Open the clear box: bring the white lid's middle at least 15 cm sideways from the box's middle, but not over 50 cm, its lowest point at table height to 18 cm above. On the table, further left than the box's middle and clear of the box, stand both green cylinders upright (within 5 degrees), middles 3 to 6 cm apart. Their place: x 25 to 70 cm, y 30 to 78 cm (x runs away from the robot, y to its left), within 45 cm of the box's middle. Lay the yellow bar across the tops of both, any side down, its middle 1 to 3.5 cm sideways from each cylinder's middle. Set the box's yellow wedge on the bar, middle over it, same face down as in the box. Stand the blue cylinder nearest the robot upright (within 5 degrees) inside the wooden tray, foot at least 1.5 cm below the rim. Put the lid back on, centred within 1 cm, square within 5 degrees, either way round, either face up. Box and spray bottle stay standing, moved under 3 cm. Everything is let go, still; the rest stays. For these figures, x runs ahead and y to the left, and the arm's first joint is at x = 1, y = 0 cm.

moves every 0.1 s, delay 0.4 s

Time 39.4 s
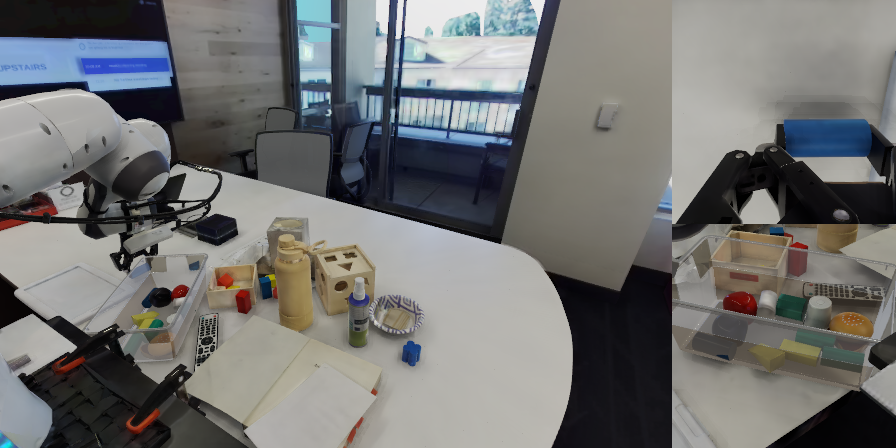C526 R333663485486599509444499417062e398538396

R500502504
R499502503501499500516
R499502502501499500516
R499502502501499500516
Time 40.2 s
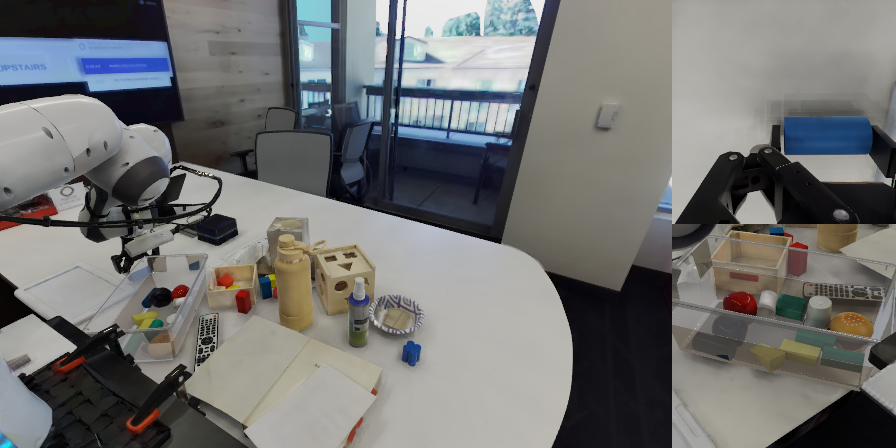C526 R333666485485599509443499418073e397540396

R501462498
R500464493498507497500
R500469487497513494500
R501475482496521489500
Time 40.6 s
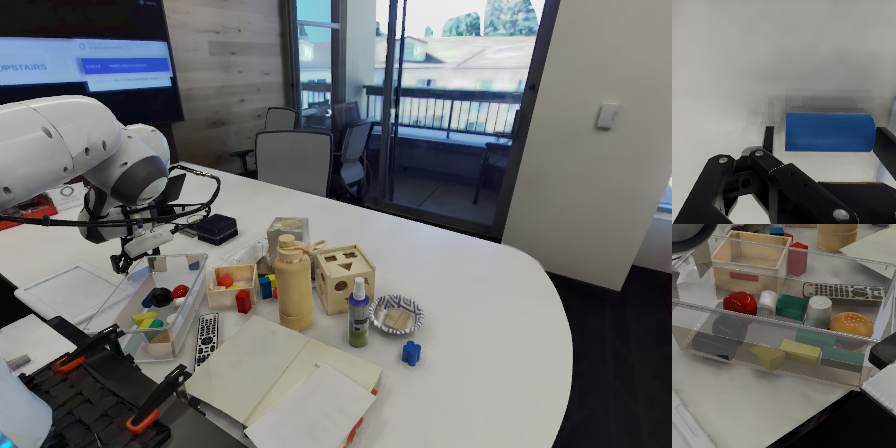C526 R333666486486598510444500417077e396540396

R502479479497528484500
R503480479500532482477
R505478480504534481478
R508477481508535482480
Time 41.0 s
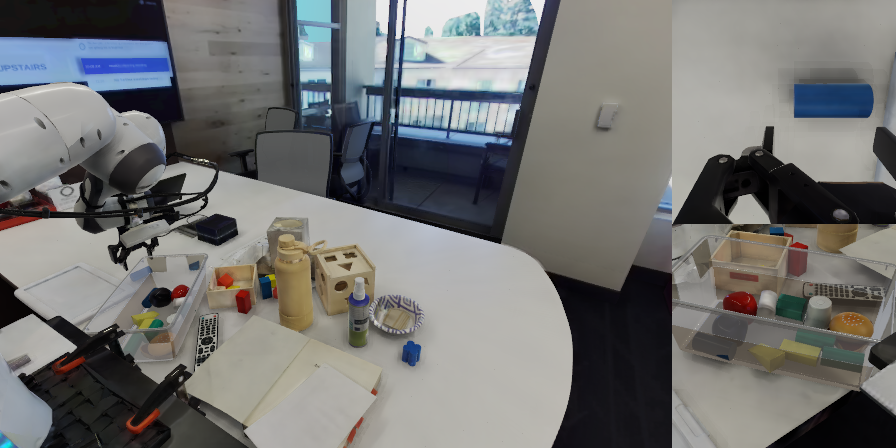C526 R331658488488598513439502421077e395534396

R511478482511536483491
R513479481515536485500
R514479481518536487500
R513480480522535490500
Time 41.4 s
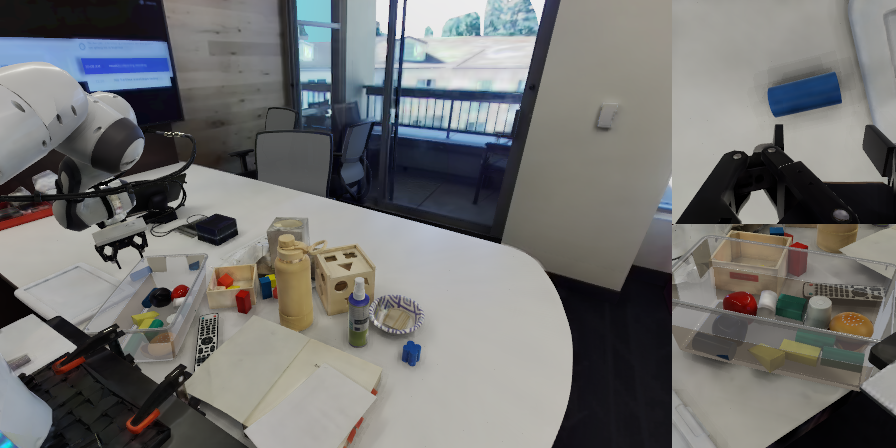C526 R328655485505599515419512442059e384527397

R513480479525534492500
R513480479527533496500
R513481478529533498500
R513481478531532502500
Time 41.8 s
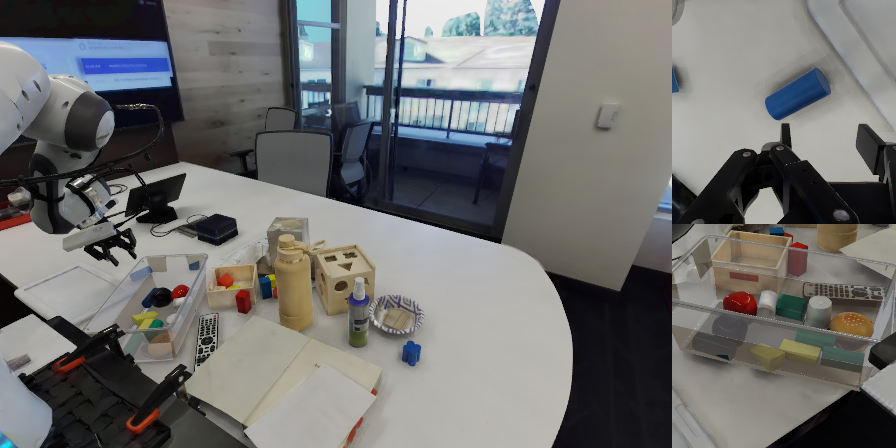C526 R326651483523594525407529475054e373520395

R513482478533530505500
R512484478533527508500
R513486478532525510500
R516494483527520510500
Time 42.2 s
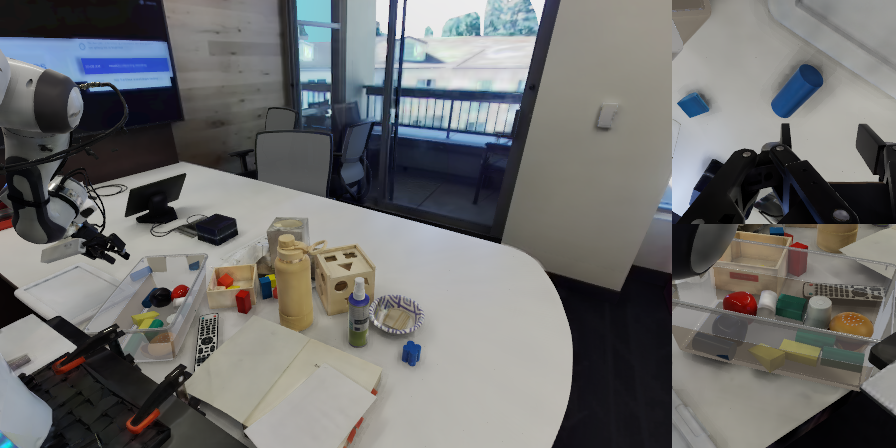C526 R324648481534584541406532513054e362514392

R518501488521516508500
R522512495514511505500
R525522501508508503500
R523521501504506501500e507516508
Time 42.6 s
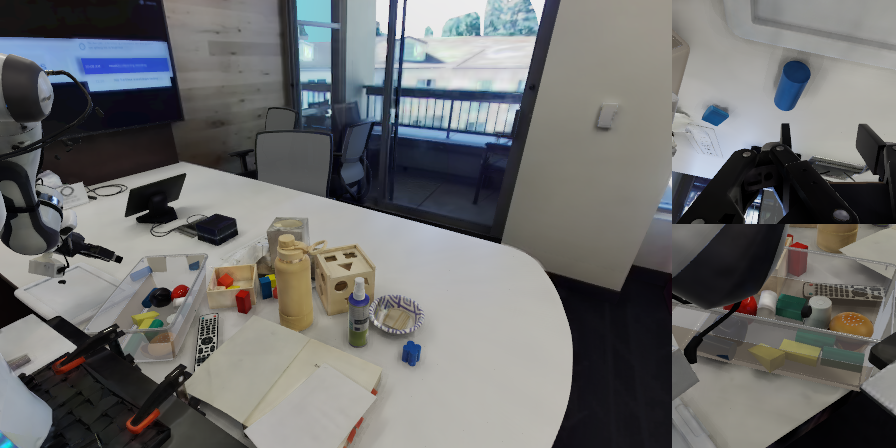C526 R322647478539572558411513544054e353511388

R518517500502504500500e508513507
R513510499501504500500
R510505498501504500500
R509503497500503500500
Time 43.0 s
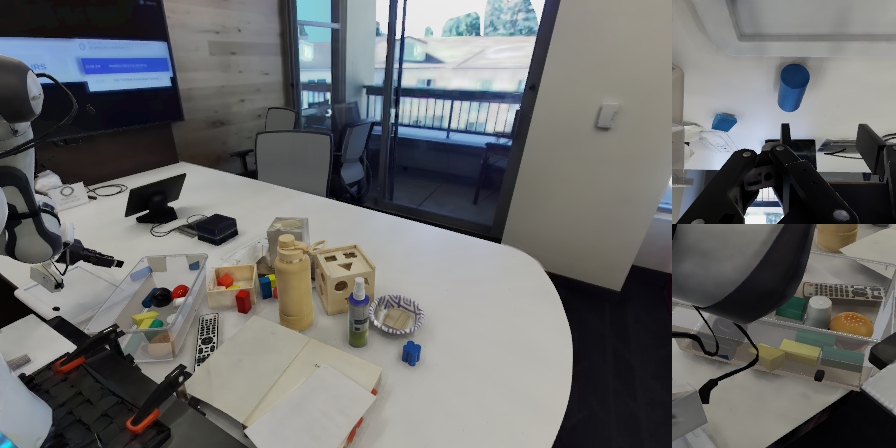C526 R324649477540565564415501553054e350512387

R509503496500503500500
R509504496
R508503496
R505502497
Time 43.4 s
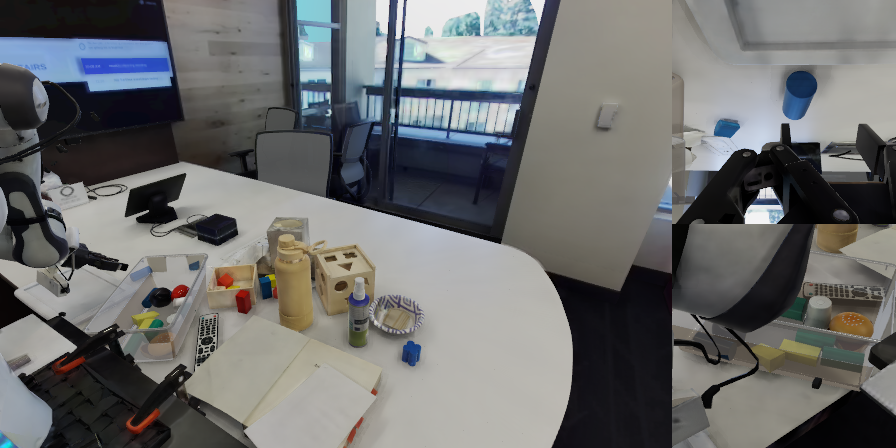C526 R326651478541564565415500553054e351515388

R502500497
R500499497
R499498497
R500498498
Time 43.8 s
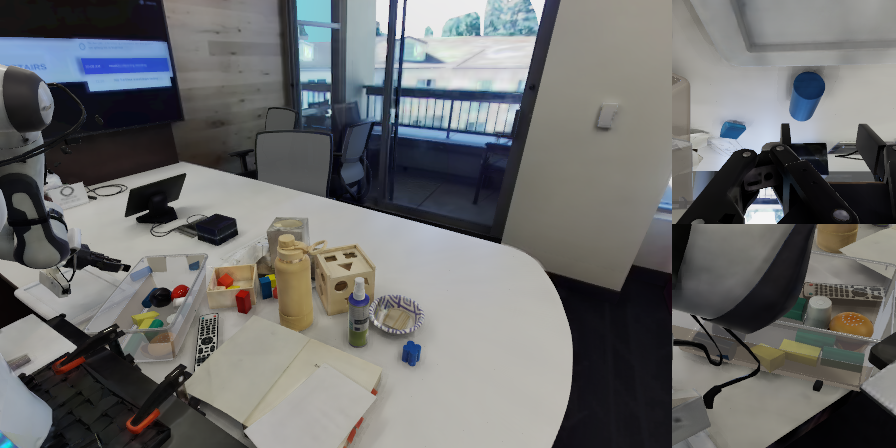C526 R328652478542564564417500555054e352516389

R500498499
R501498499
R501497500
R501497500
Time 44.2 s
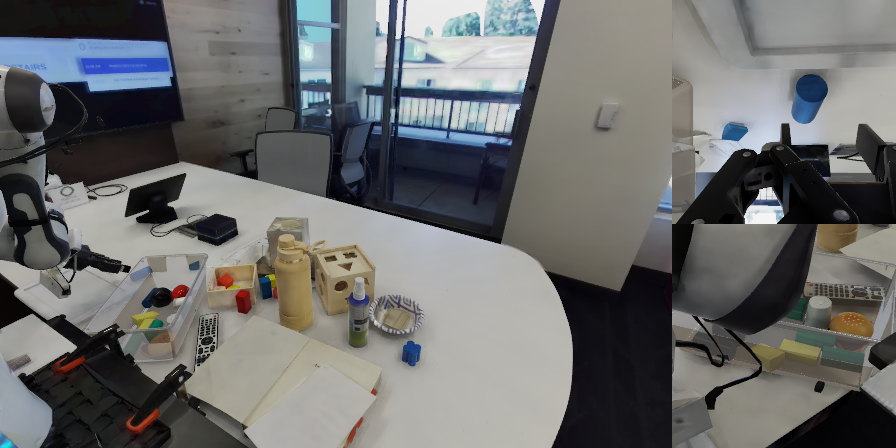C526 R328653478542565563417500556054e352516389

R500497500
R500497500
R504505503500501500500
R507513506500502500500
R509519508500503500500
R509524509500503500500
R507527511
R504528512
R503528513
R502527514
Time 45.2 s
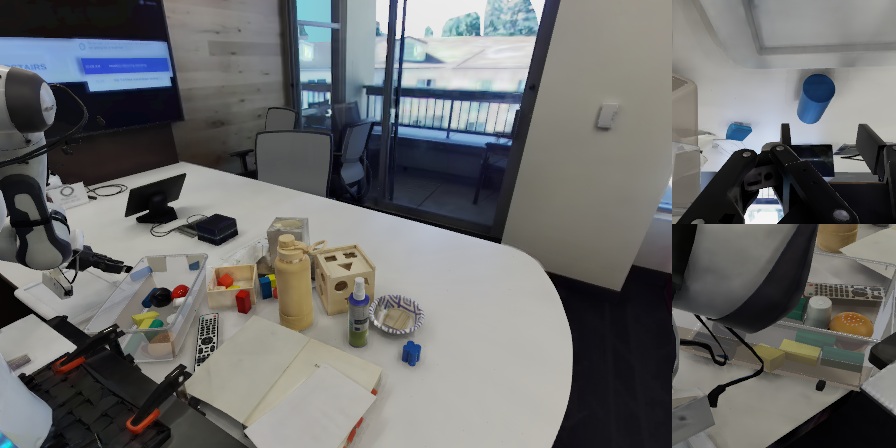C526 R330654478543564563417500556054e353516389

R500522513
R498518511
R497514509
R497512508
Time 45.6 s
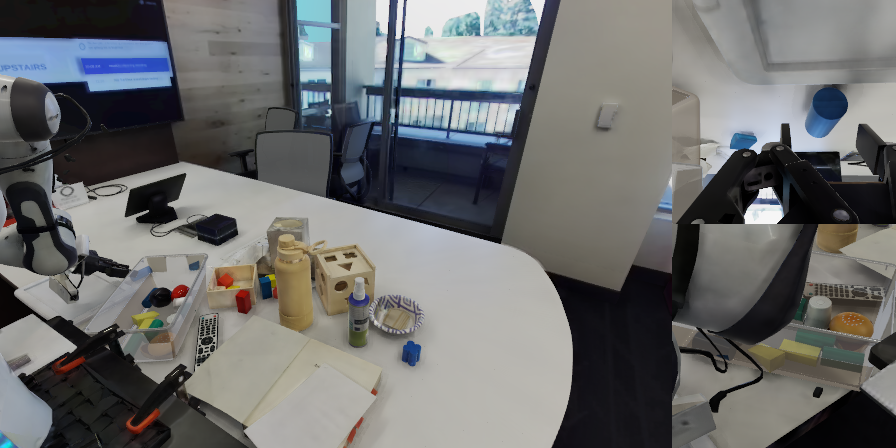C526 R332658479545564562418501558054e353520390

R497511508
R497510507
R498508505499500501460
R498505503499499501460
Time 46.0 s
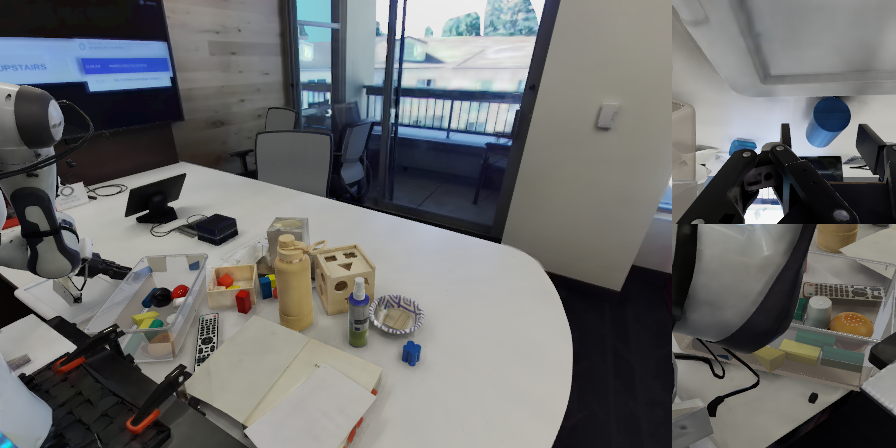C526 R333661480545564562419501558054e352523391

R498502502499499501460
R499500500499499500460
R499499500499499500470
R500498499499500500475
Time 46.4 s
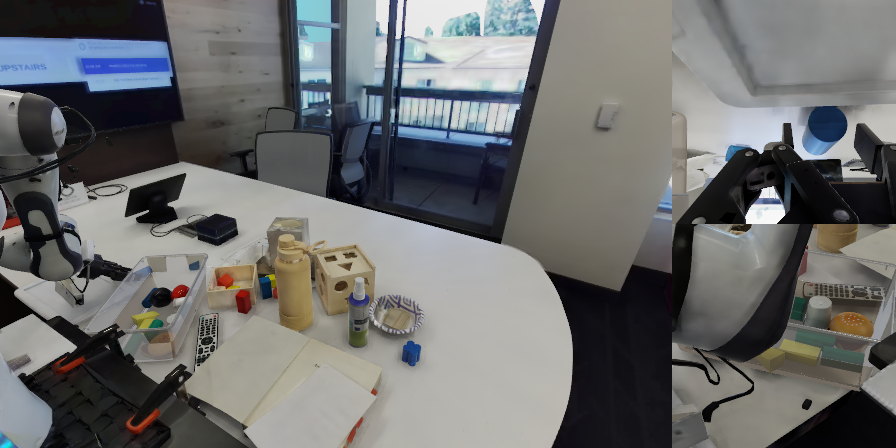C526 R333663481545564563419500559047e352526391

R500498498500500500475
R500499498500500500475
R498490495
R495481491
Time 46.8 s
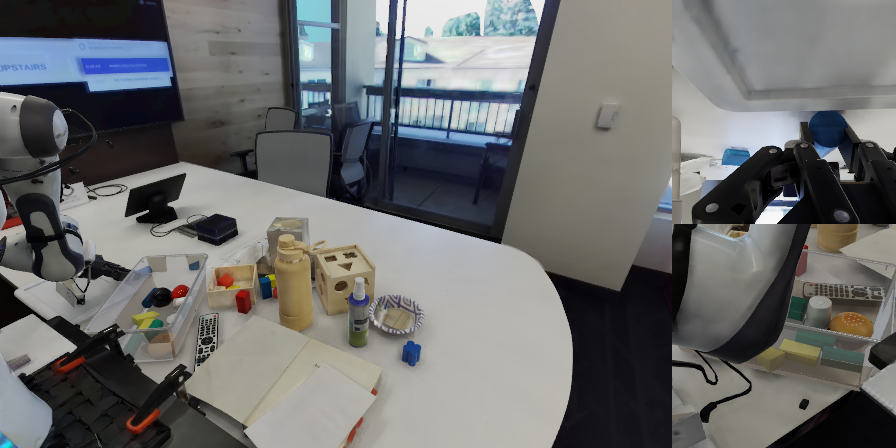C526 R332664482544564563419500558026e353527391

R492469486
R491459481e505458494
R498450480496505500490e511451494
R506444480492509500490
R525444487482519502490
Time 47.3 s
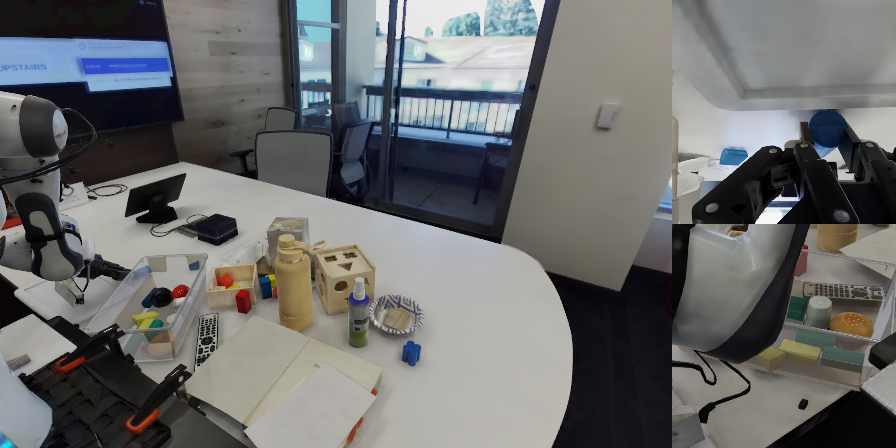C526 R331663482544564563418499558026e353526391

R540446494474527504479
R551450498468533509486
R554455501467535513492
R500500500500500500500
